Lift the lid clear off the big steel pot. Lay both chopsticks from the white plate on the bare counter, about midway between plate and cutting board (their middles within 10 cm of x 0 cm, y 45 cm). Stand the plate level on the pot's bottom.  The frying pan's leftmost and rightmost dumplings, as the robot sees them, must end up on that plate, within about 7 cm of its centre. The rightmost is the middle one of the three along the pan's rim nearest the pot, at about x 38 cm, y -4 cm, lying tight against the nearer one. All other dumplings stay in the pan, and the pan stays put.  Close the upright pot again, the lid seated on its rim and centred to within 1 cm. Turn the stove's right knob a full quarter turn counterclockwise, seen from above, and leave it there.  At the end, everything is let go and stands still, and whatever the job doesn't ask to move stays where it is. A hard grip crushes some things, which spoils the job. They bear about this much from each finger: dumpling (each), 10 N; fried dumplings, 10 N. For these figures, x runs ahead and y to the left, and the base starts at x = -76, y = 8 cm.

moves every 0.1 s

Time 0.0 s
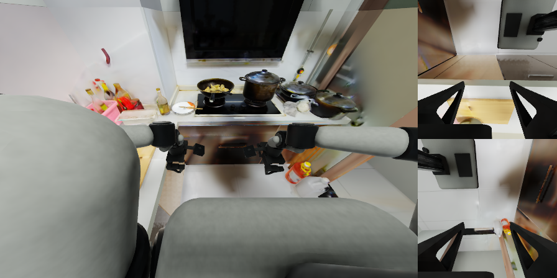C546 R560617322502600501501499600089e613529268 L465616323497600503503503400089e414529267

R499494505500499500500 L493500501500501500500 B500500502
R497487509500497500500 L484499504500502499500
R495471522499494500500 L464498506500505499491
R491458532499491501500 L448498507499507499491
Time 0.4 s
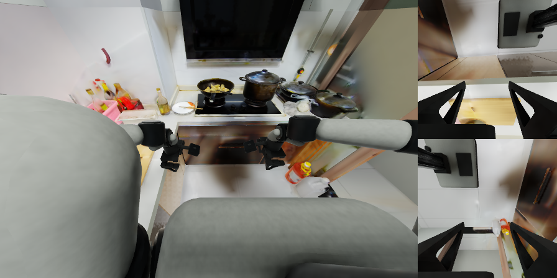C546 R560611327502600500496500600089e612526269 L459616324501600503495503400083e412525261

R490449540501490500500e489476511 L435499507498507499487
R490449539500490500500e487477513 L431499507498508498492
R488446539500489500494 L430499505498508498488
R487447538499488501494 L432499504498508498492
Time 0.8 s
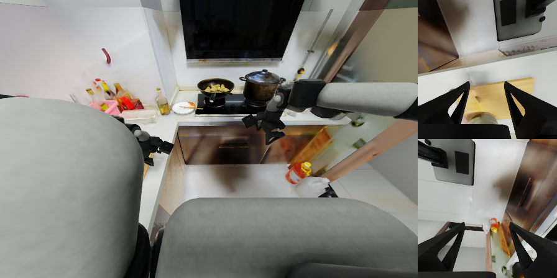C546 R557593342502600501484499599087e609520273 L436615327505600502482502402068e411518252

R487448538499489501500 L435500504497509498488
R488450537499489500500 L435500504497509498492
R487451535499489500500 L436501503497509498488
R487450535499489500500e474485522 L439502503497509498492
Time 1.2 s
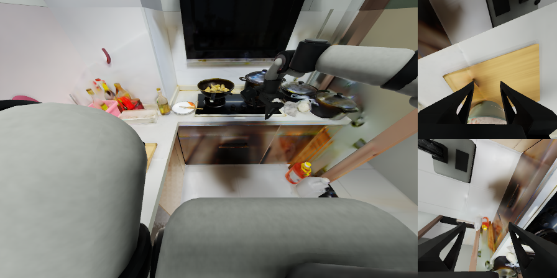C546 R553571361500600501468499595084e602517282 L407613330509600498468501405049e410520254

R488457530499491500500e473482519 L452503503498508498500
R488461524499492500500 L462504502498507498500
R489476513498493500494 L475504501498505498494
R492485508499496500494 L483505500498503499493
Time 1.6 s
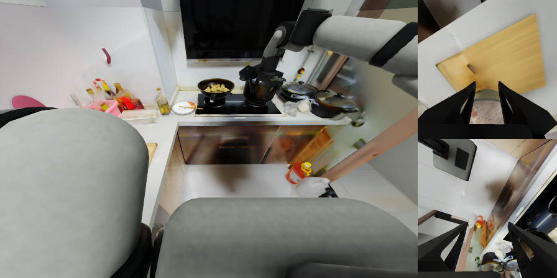C546 R551559370499600501460499592081e594514288 L393613332512599497461501408044e409526260

R496492502e490488501 L493504499
R497495500e492488498 L497503500
R497495500
R495497501 L498501499
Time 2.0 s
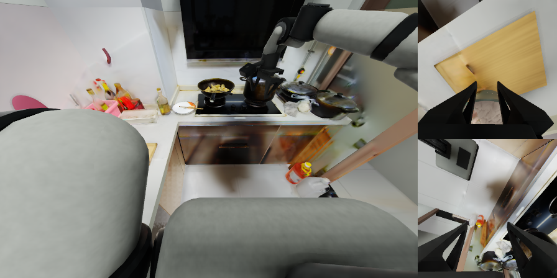C546 R551557370501600499459501591078e592511289 L392614332512599495459501409040e409528261

R495497501 L497501498
R496497501 L497500498
R497498501 L498500499
R498499500
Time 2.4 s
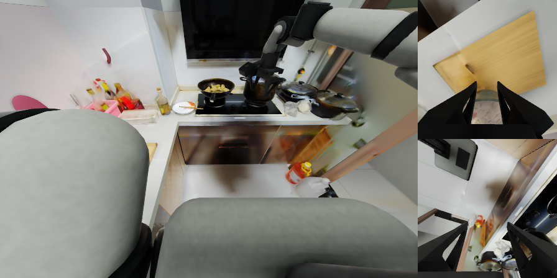C546 R550556371500600500459500591078e592511289 L392614332512599495459500409040e409528261

hold
hold
B505498500
B509496500
B514494500
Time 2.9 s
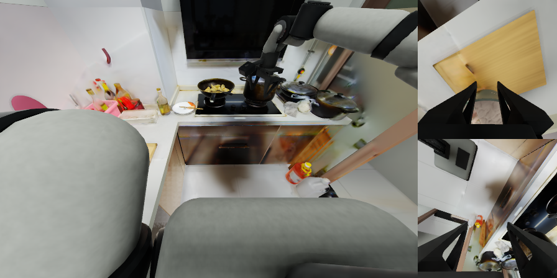C546 R550556371500600500458500591078e592510289 L392614332512599495459500409040e410528262

B516492500
B517492500
B517492500
B517492500
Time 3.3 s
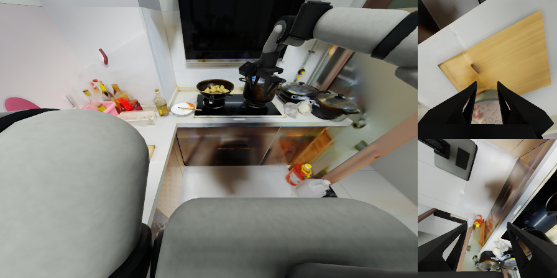C546 R552557374500600500458500591078e594511291 L394614334512599495459500409040e412528264

B517492500
B517491500
B517491501
B517491501
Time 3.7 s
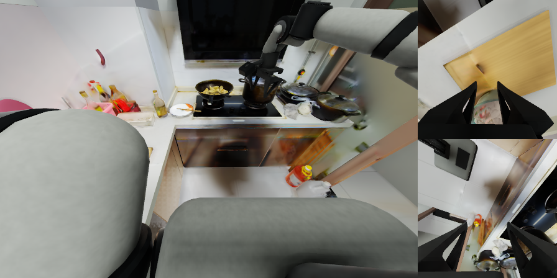C545 R552554372500600500460500591078e593508289 L393612335512599495458500409040e410526264

B517492500
B517492500
B517492500
B517492500
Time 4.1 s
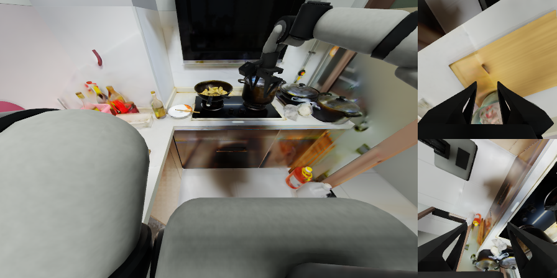C546 R553558372500600500460500591078e594513289 L394616335512599495457500409040e411530264

B517491500
B517491500
B517491500
B517492501
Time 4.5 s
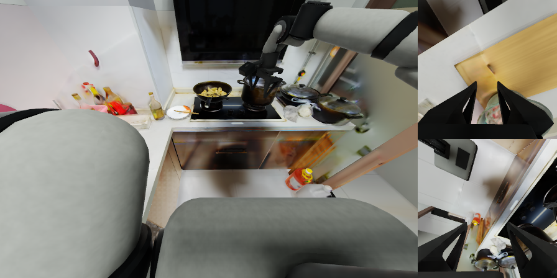C545 R553557371500600500459500591078e594512288 L394615332512599495458500409040e412529262

B517492500
B517492500
B517492501
B517491501
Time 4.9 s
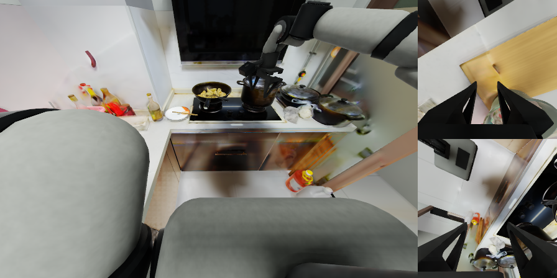C545 R551552371500600500459500591078e593506288 L393610332512599495459500409040e411523261

B517491500
B517491500
B517492500
B517492500
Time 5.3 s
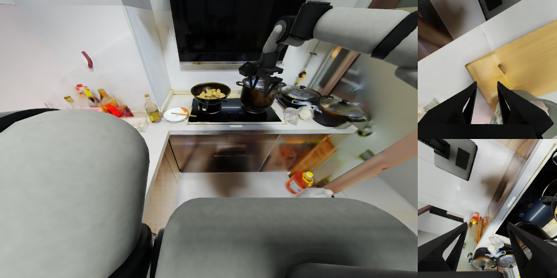C545 R551557370500600500459500591078e593511287 L393615331512599495458500409040e410529261

B517492500
B517492500
B517491500
B517491501
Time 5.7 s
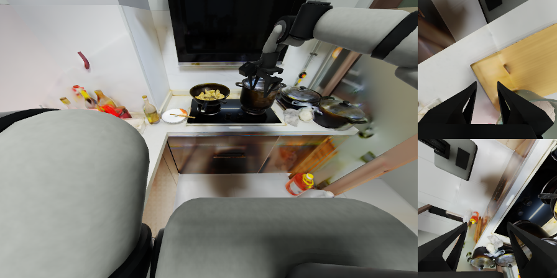C546 R551553373500600500458500591078e593507291 L392611333512599495459500409040e410525263

B517491501
B517492500
B517492500
B516492500
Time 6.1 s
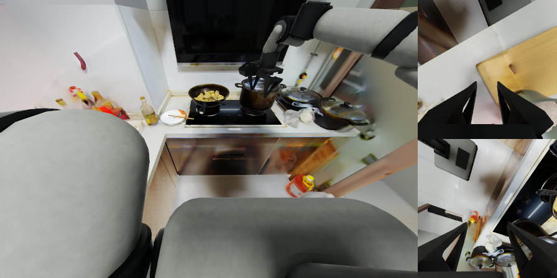C546 R552554373500600500459500591078e594508291 L394611334512599495458500409040e412525264

B516492500
B517492501
B517492500
B517491500
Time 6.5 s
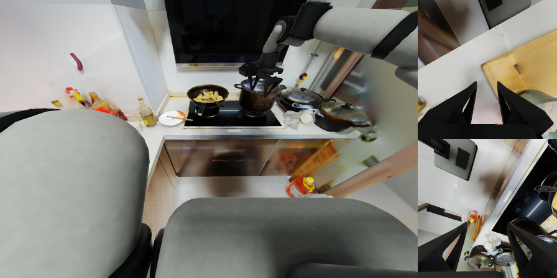C546 R553554373500600500459500591078e594509290 L394612334512599495458500409040e412526263

B517491501
B517491501
B517492500
B517492500
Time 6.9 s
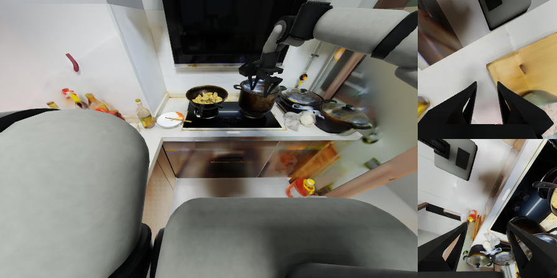C545 R552555371500600500458500591078e594509289 L394613332512599495459500409040e411527262

B517492500
B517491500
B517491500
B517491500
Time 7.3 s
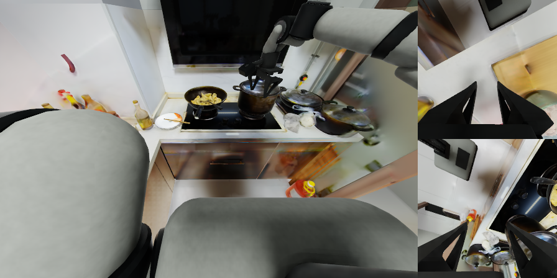C545 R553550371500600500457500590078e597504290 L396608329512599495460500408040e415522259

B517492501
B517492501
B517492500
B517492500
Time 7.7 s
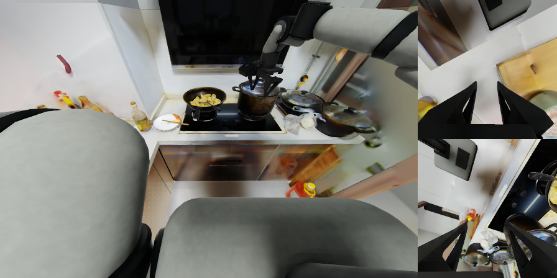C545 R552555372500600500459500591078e594509289 L394613334512599495458500409040e411527263

B517492500
B517491500
B517491501
B517491501
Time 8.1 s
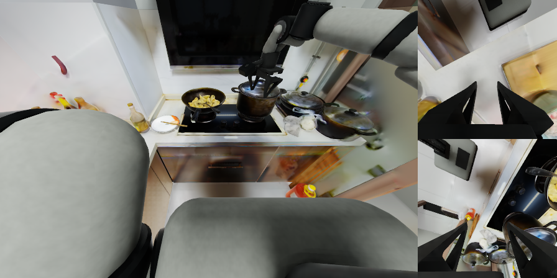C545 R551554370500600500459500591078e593509287 L393612332512599495458500409040e410526261

B517492500
B517492500
B517492500
B517492500
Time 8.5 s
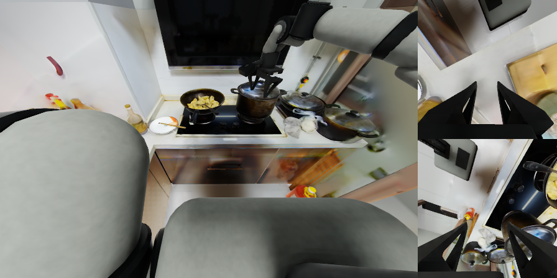C545 R555553371500600500460500592078e596507288 L396611334512599495457500410040e413525264

B517491500
B517491500
B517491501
B517492501
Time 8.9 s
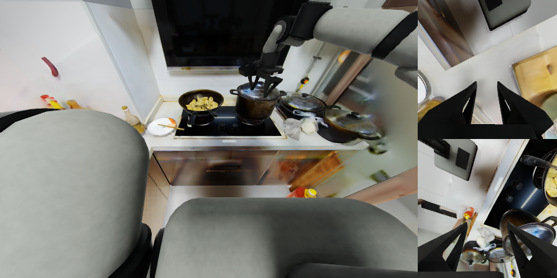C545 R554554372500600500460500592078e594508289 L395612335512599495457500410040e412526264

B517492500
B517492500
B517492500
B517491500
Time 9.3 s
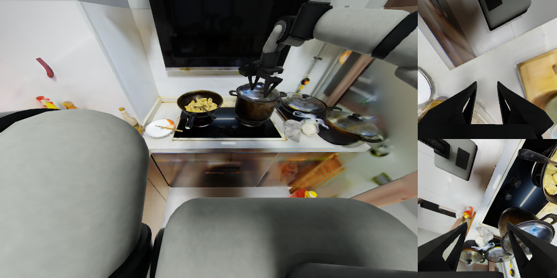C545 R553555371500600500459500591078e595509289 L395613334512599495458500409040e412527263

B517491501
B517491500
B517492500
B517492500
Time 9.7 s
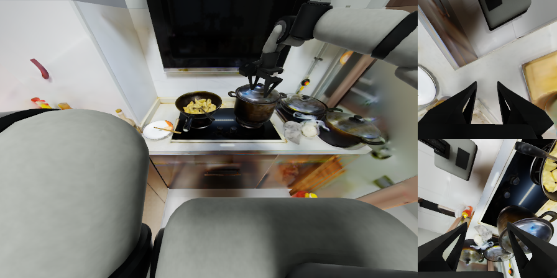C545 R554555373500600500460500591078e595510291 L395613336512599495458500409040e413527265

B516492500
B516492500
B517491501
B517491501
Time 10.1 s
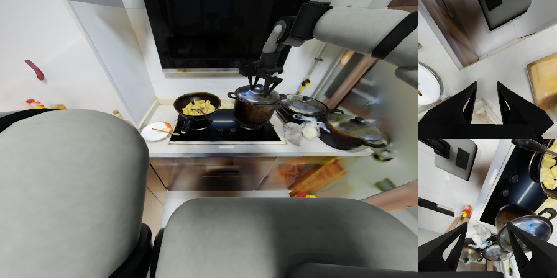C545 R551554372500600500459500591078e593508289 L393611334512599495458500409040e410525264

B517491501
B517492500
B517492500
B517492500
